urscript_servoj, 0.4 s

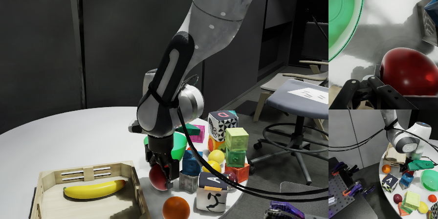R joints -17 41 -6 -117 5 156 -81, 528 -238 25, -2 -3 -100, -82 57 0, 75. Camera 234 547 570, 32 -88 -35, -94 -34 0
servoj([-0.2994, 0.7091, -0.1036, -2.0361, 0.0874, 2.7313, -1.4084])
rq_move(39)

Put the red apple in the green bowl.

servoj([-0.2945, 0.5951, -0.1172, -2.0489, 0.0694, 2.6287, -1.4217])
rq_move(156)
